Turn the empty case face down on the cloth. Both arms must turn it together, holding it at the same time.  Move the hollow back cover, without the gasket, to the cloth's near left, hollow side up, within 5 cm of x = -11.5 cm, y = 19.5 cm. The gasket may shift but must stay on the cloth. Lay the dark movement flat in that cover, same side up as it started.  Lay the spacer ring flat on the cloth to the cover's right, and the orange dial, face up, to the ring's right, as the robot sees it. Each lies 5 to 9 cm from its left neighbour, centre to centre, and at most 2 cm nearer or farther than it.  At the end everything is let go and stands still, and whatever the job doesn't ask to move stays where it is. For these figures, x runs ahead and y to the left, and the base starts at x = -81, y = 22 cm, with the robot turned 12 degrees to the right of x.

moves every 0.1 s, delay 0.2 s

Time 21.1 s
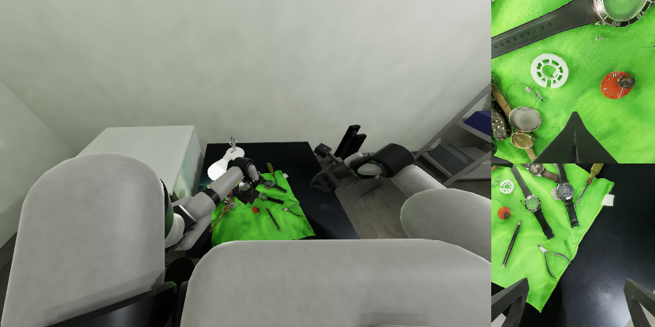C546 R567625347465586538573500568089e613585254 L499667343501600499580499440002e457595288

L491494523503513502516
L492495520502513502524
L495496519502513501517
L496502518502511501520
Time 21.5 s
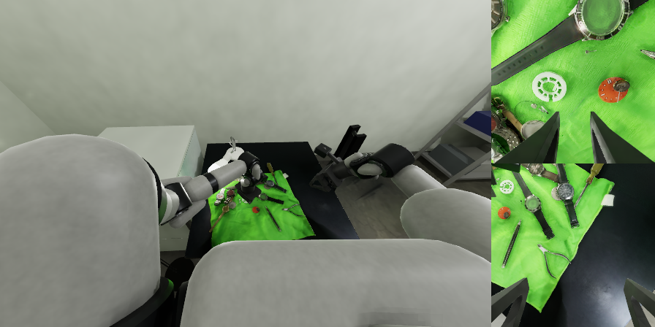C546 R567625347465586538573500568089e613585254 L501666347501600498568498427031e455583296

L497507515501508501512
L500508510501506500507
L502508505501504499500
L500509502e505497503
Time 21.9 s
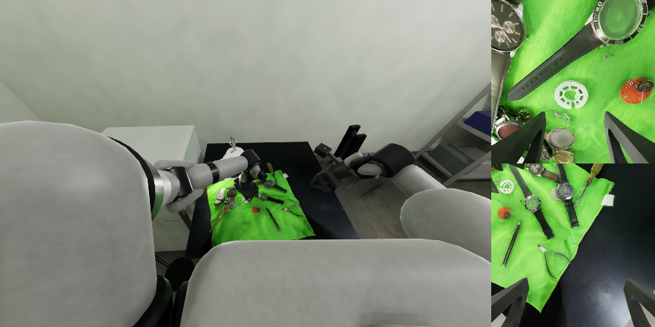C546 R567625347465586538573500568089e613585254 L499667352500600499559500419054e457574301

L498509502e506498503
L499508502
L500507504
L499507503
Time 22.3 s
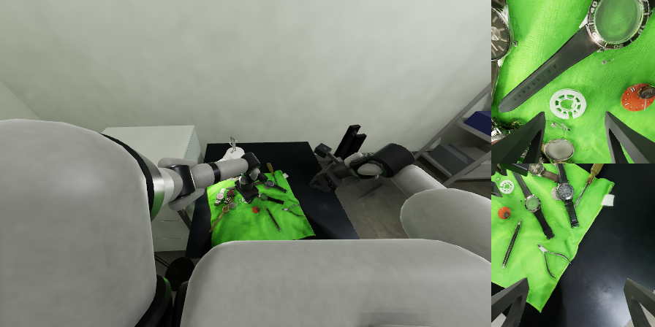C546 R567625347465586538573500568089e613585254 L499670352501600498557498418055e459574302

L498505502
L498503502
L499502501
L499502501
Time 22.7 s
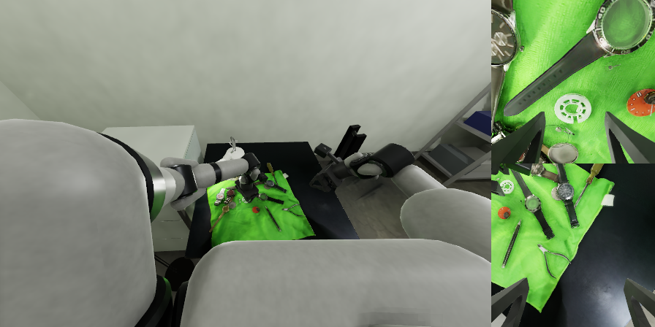C546 R567625347465586538573500568089e613585254 L499671353501600500557499418055e460574302

L499502501
L499502501
L498502501
L498502501
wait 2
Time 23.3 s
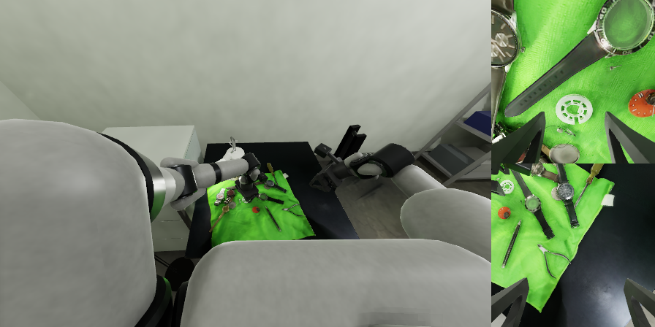C546 R567625347465586538573500568089e613585254 L499671354501600501556500417055e460574302

hold
L500504498
L501507496
L500506496
L500508498
L500508501
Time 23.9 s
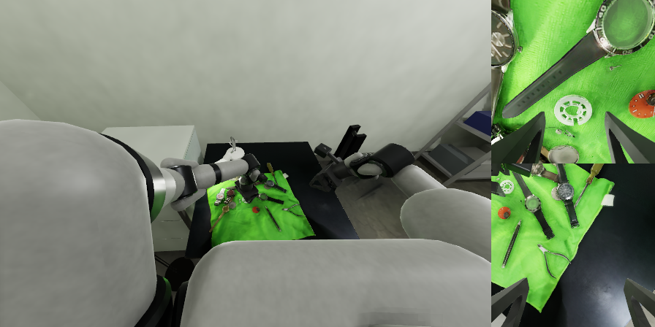C546 R567625347465586538573500568089e613585254 L499672353501600500556499417055e460574302

L501507501
L503505499
L502504500
L501503500
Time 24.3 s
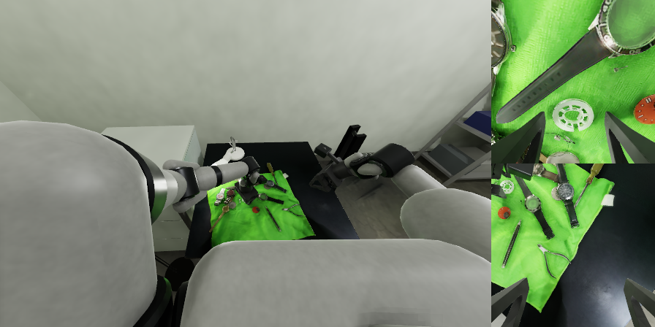C546 R567625347465586538573500568089e613585254 L499674353500600501556500417055e461575301

L501502500
L501502500
L501502500
L501502500
L501502499
L500502499
L501502500
L501502499499500500495
L501502500500500500495
L500502500500500500493
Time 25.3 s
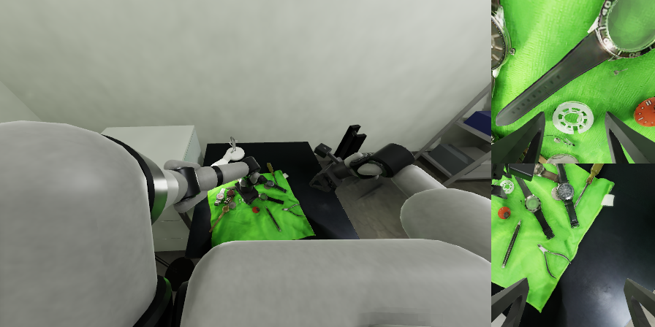C546 R567625347465586538573500568089e613585254 L499675353500600500556500417055e461575302

L500502499500500500493
L501502499500500500493
L501502499500500500493
L500502499500500500493
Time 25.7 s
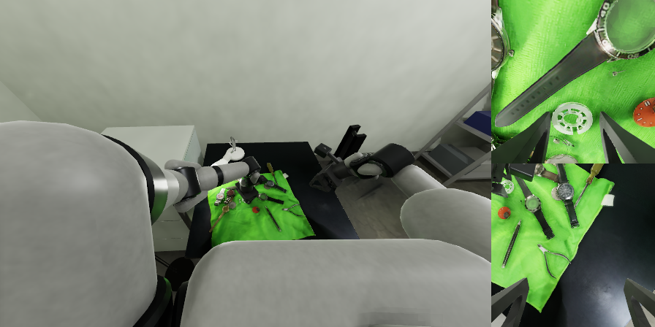C546 R567625347465586538573500568089e613585254 L499675353500600500556500417044e461575302

L500502499500500500493
L500502500500500500493
L500502499500500500493
L500502499500500500495
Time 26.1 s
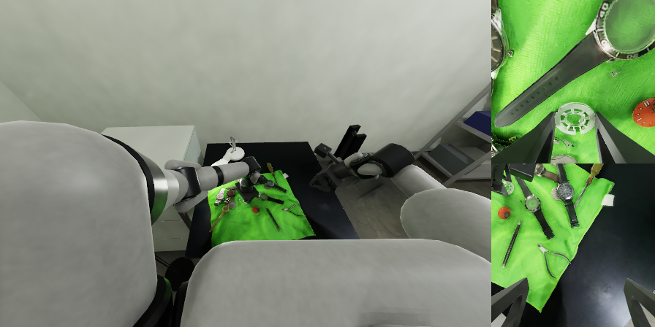C546 R567625347465586538573500568089e613585254 L499675353500600500556500417036e461575302

L500502499500500500495
L500502499500500500506
L500502499
L500502500
L500502500
L501502500
L500502499
L500502499
hold
L500486498
L500469496
L499473483
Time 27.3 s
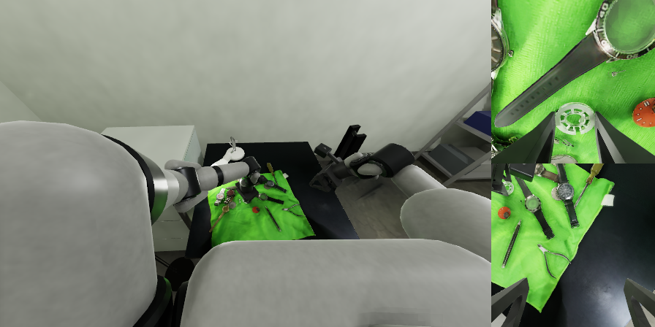C546 R567625347465586538573500568089e613585254 L500674352501600500556499417036e459575301

L494485476
L495498469
L496503464
L497501465
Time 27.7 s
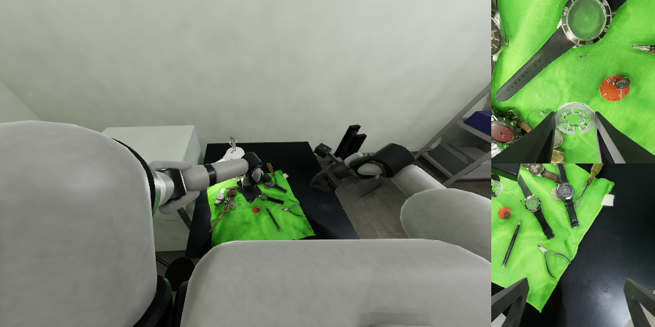C546 R567625347465586538573500568089e613585254 L502666346501600502555501416036e453575299

L499500468
L498503466
L498502464
L499502465
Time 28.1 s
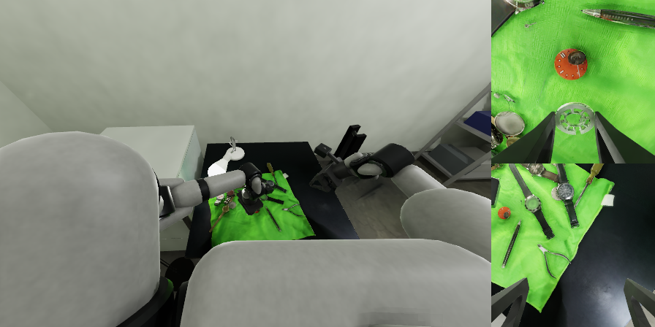C546 R567625347465586538573500568089e613585254 L502666332501600501555500417036e447582292

L499503465
L498503468
L500504469
L499505475
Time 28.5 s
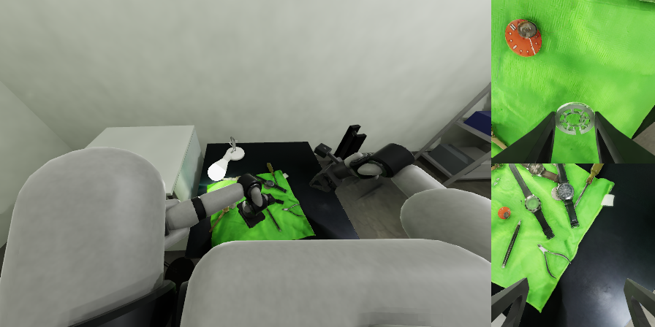C546 R567625347465586538573500568089e613585254 L504666319502600502556501417036e444593280

L496508490
L496508498
L497508501
L498508498e502505495
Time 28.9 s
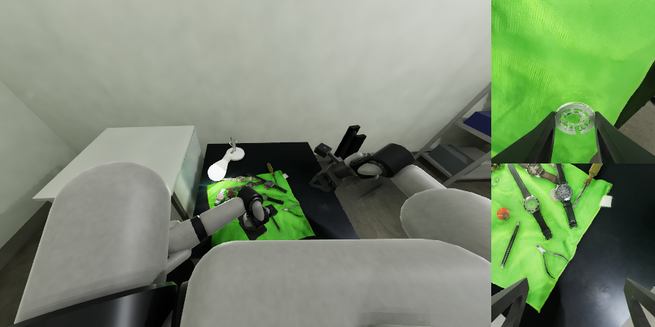C546 R567625348465586538573499568089e613585254 L504670311501600500556499417036e444599273

L498506499e503506493
L500505496
L501503496
L500503500
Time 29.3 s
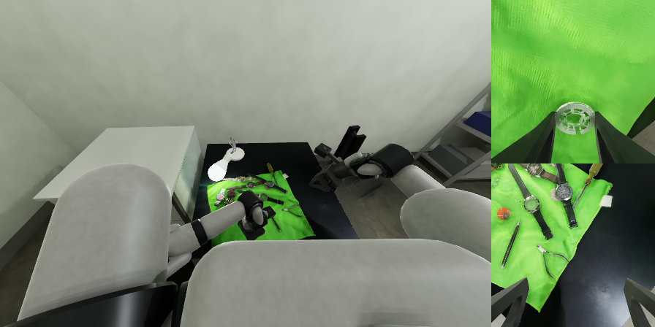C546 R567625348465586538573499568089e613585254 L503674310500600501556501417036e445600271

L500505500
L501503500
Le502503498
L501500502e502503498
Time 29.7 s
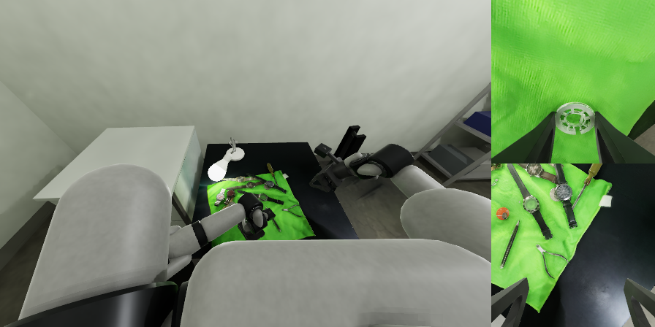C546 R568626348465586538573499568089e613585254 L502676310500600501556501417036e445600271

hold
hold
hold
L501500500499499499514
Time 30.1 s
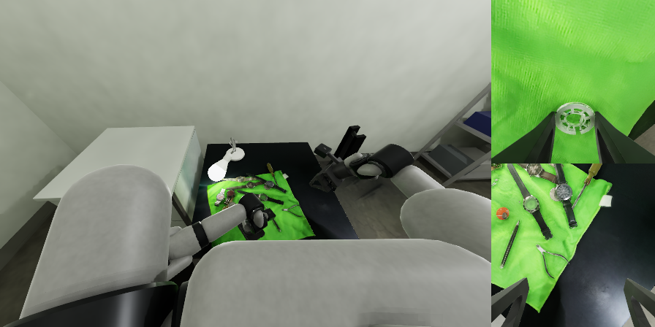C546 R568626348465586538573499568089e613585254 L503676310500600501555501417036e445601271

L501500500499499499512
L502500499499499499508
L502500498
L502500497
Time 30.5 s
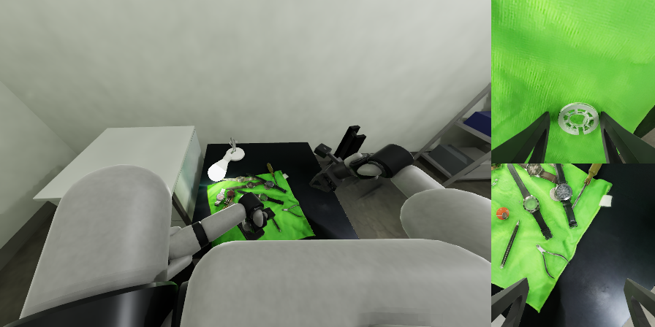C546 R568626348465586538573499568089e613585254 L502676311500600501556501417047e445601271

L503500497
L500484501
L499467504
L490471519500500500495
L478484536502500502495
L476493537501499502493
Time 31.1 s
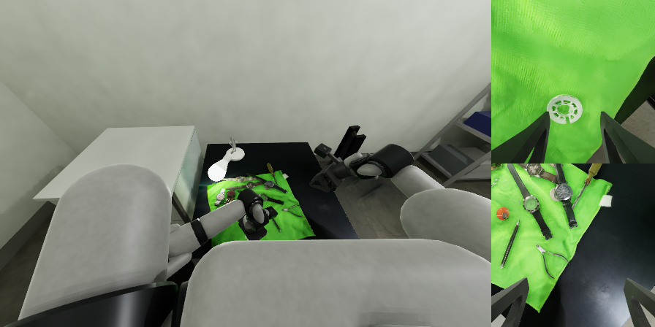C546 R568626348465586538573499568089e613585254 L504670310503600498556497417046e444599272

L480494533500499502493e493475521
L481494534500499501493
L482494533501500500493
L482492535501500500493
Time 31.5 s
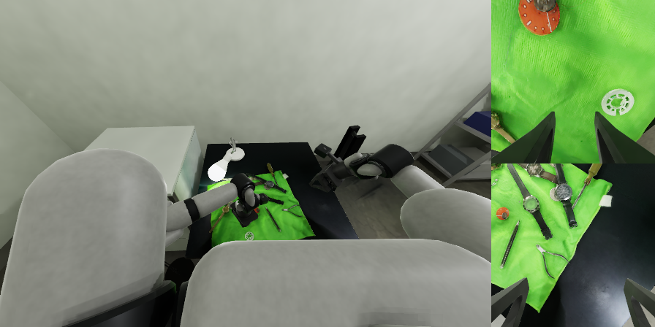C546 R568626348465586538573499568089e613585254 L495668325501600498558498418034e440588283

L478493535500499501493
L480493534500499501493
L485496530501500501493
L491501524501500500493e507482514
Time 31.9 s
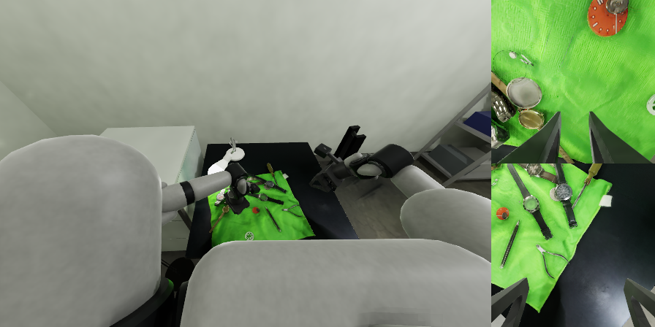C546 R568626348465586538573499568089e613585254 L488667335500600499559499419024e440580289

L494502519500500499493e508485512
L495500514499500499493
L497498514500500500495
L499499508
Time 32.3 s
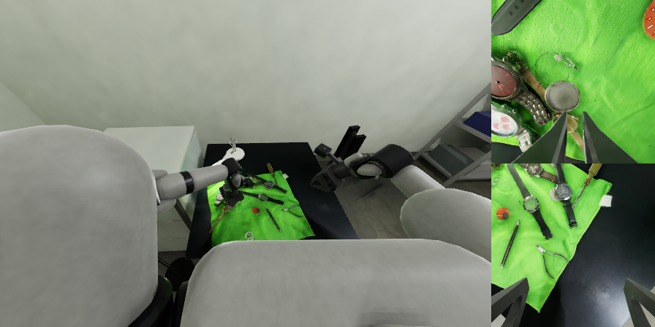C546 R568626348465586538573499568089e613585254 L483669344500600499559499419013e441574293

L501501503
L502503501
L501505501
L502506500
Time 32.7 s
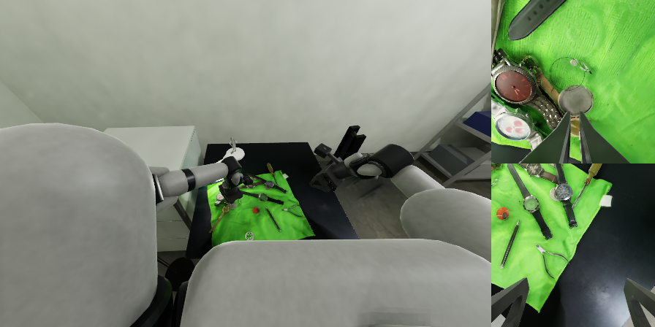C546 R568626348465586538573499568089e613585254 L482669347499600500559500419008e443573295

L502506500
L502504499
L502501499
L502498500
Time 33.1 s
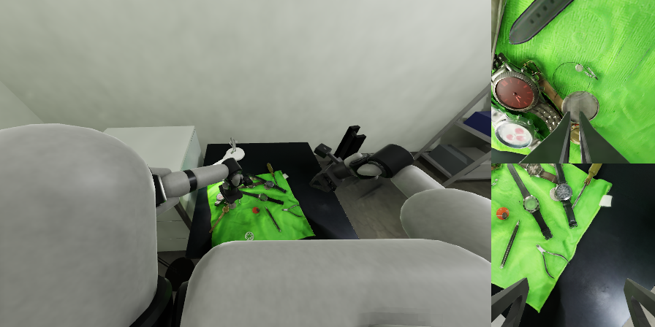C546 R568626348465586538573499568089e613585254 L481672347499600500559501419008e444574295

L501498500
L501498500
L501498500
hold
hold
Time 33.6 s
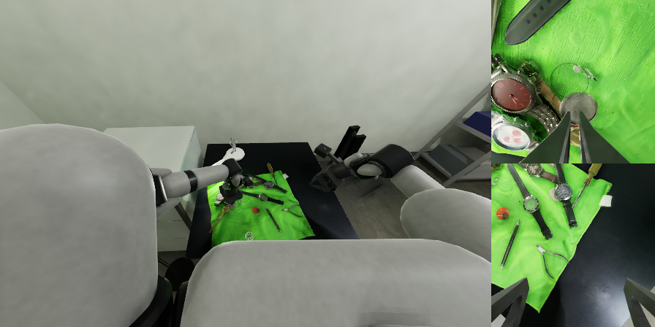C546 R568626348465586538573499568089e613585254 L482672347499600500559500419008e444574295

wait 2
L502502498
L503505497
L503505498
L501507498
L499507501
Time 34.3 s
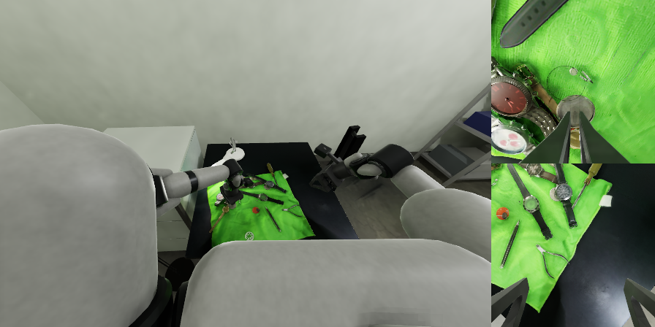C546 R568626348465586538573499568089e613585254 L483673346500600499559499419008e445575295

L499504502
L500503500
L499504500
L499503500
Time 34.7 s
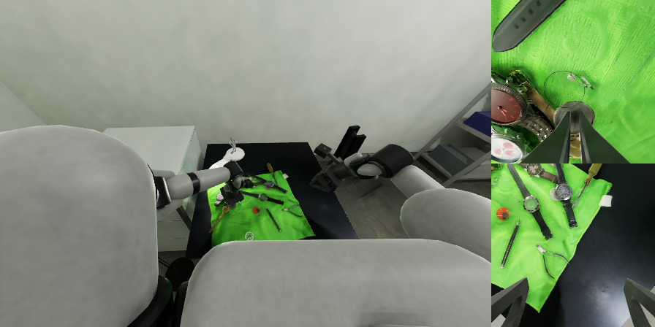C546 R568626348465586538573499568089e613585254 L483675347500600500559500419008e446576295

L498503498
L499503498
L498503498
L498503498
L498503498
L499503498
L498503498
L502503492
L505503487
L508503481
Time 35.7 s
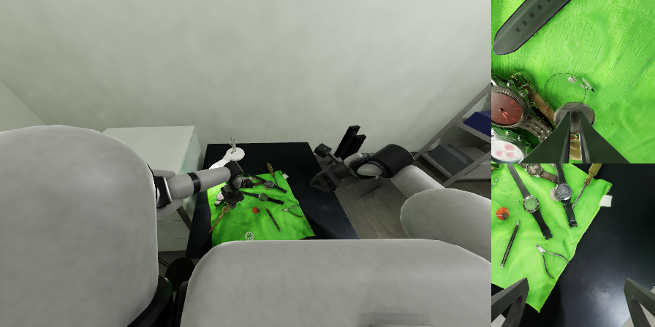C546 R568626348465586538573499568089e613585254 L483675347500600500559500419008e446577295

L508503477
L506503480
L502502484
L501502485
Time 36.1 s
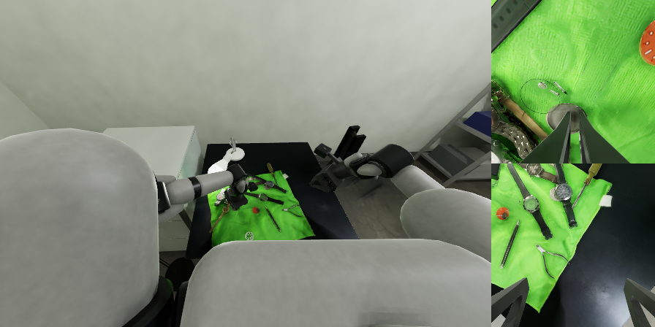C546 R568626348465586538573499568089e613585254 L488675342501600501558500418008e445579293

L499499489
L496495493
L494495497499499501512
L494494501500499501512
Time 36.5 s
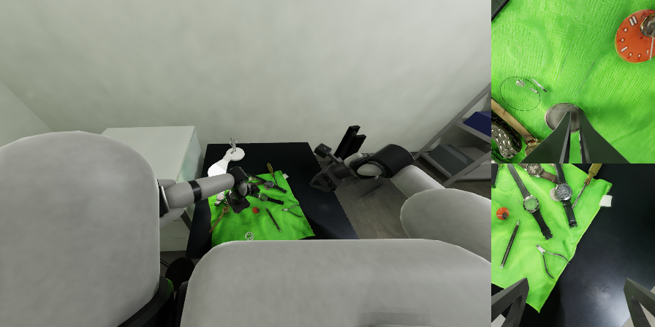C546 R568626348465586538573499568089e613585254 L489675338501600499558499418008e444580292

L495495502501499501525
L495495502500499501519
L495495503500499501529e498492503
L495494503500499501519
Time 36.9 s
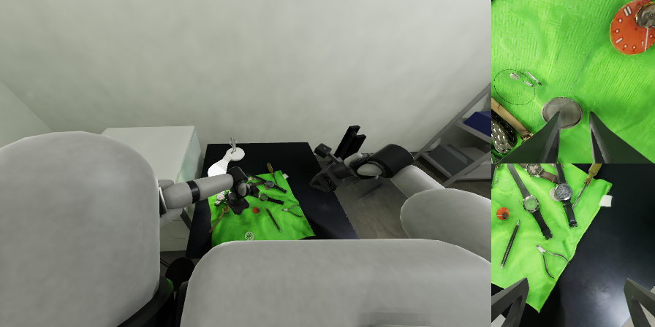C546 R568626348465586538573499568089e613585254 L489675338501600499558499419031e443580291

L495495504501500501510
L497497503
L497498501
L496498501
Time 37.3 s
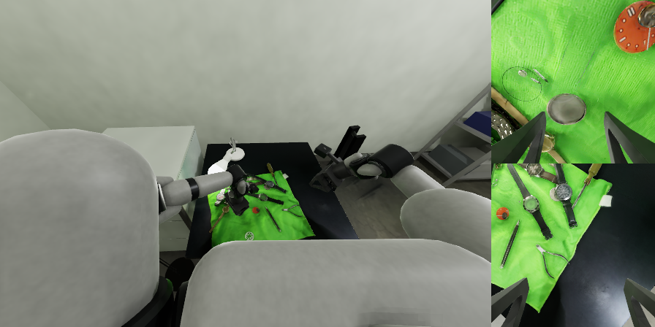C546 R568626348465586538573499568089e613585254 L488673338501600499558498419054e443578292

L497498501
L497498501
L498498501
L499499501
hold
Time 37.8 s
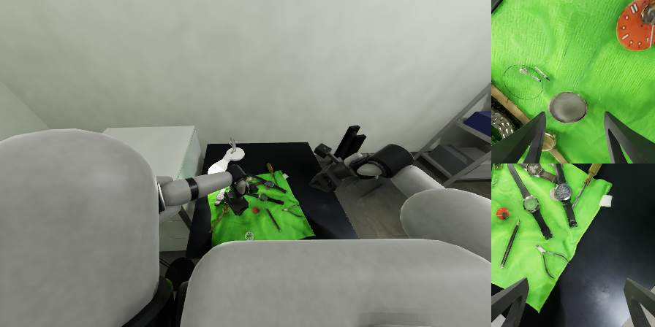C546 R568626348465586538573499568089e613585254 L488673338501600499558499419054e443578292

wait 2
L502501502
L503502504
L503503505
L504503504
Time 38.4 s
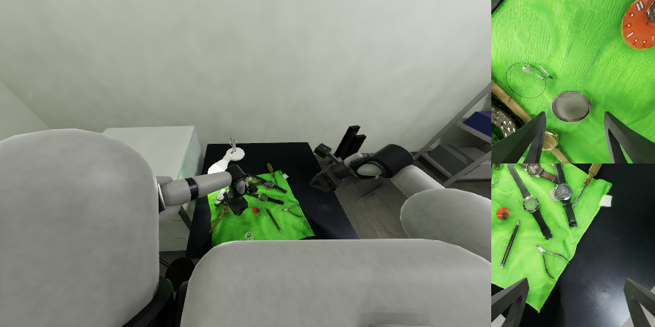C546 R568626348465586538573499568089e613585254 L487674339500600499559499419054e443578292

L503505500
L502505498
L502504498
L503503499
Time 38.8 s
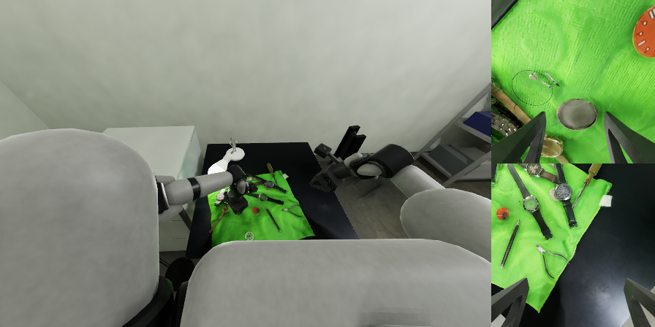C546 R568626348465586538573499568089e613585254 L487675341499600500559501419054e445578293

L502503498
L502502498
L502501497
L502501497
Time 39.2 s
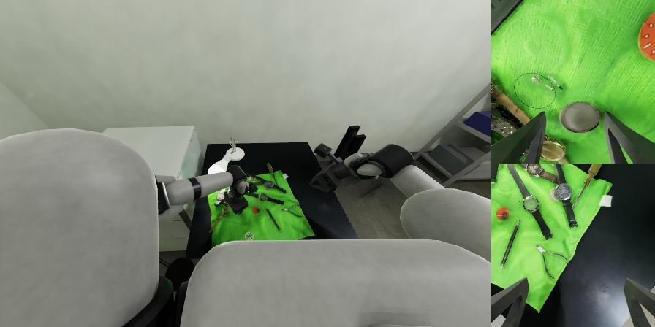C546 R568626348465586538573499568089e613585254 L487676341499600501559501419054e445578293

L502501497
L502501497
L502501497
L502500498
L502501498499500500495
L502501498499500500495
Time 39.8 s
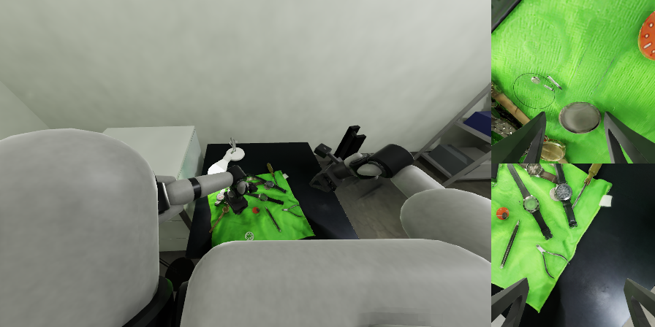C546 R568626348465586538573499568089e613585254 L487676341499600501559501419054e445578293

L501500498500500500493
L500500499500500500493
L500501499500500500493
L500500499500500500493
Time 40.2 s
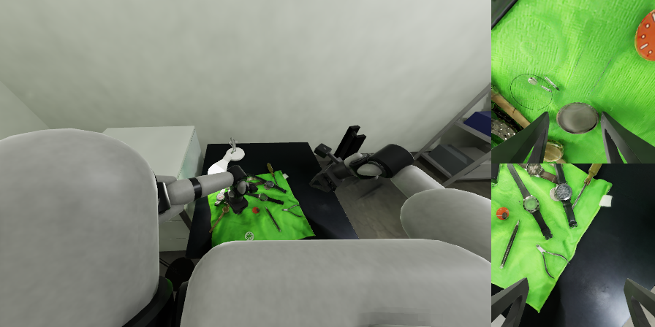C546 R568626348465586538573499568089e613585254 L487676341500600500559500419046e445579293

L500500499500500500493
L500500499500500500493
L500500499500500500493
L500500499500500500495
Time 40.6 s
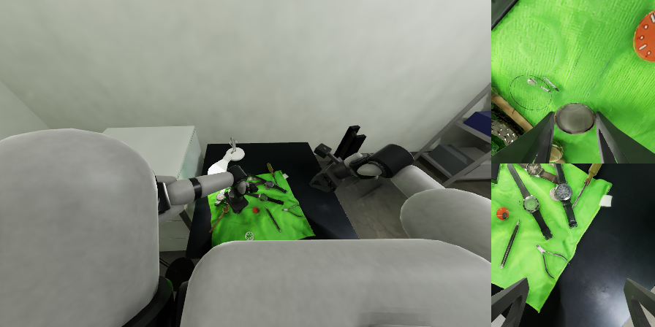C546 R568626348465586538573499568089e613585254 L488676341500600500559500419038e445579293

L500500499500500500495
L500500499500500500506
hold
hold
